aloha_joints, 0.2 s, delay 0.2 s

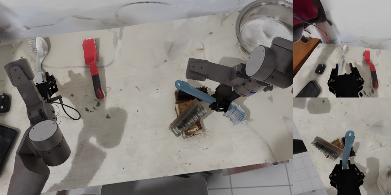R joints 92 60 -111 -107 49 49 38, 375 -191 60, 2 27 -96, 94 -34 -7, 23. L joints 1 32 22 -124 -60 38 69, 462 292 113, 80 29 -52, 31 -95 -6, 45. Camera 147 -5 850, 31 0 -95, -7 -100 -3
[0.013, 0.555, 0.378, -2.166, -1.039, 0.655, 1.196, 0.64, 1.604, 1.039, -1.937, -1.863, 0.859, 0.854, 0.663, 0.33]

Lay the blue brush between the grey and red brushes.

[0.017, 0.402, 0.583, -2.104, -0.658, 0.518, 1.239, 0.64, 1.751, 0.984, -1.935, -1.868, 0.778, 0.893, 0.822, 0.00]
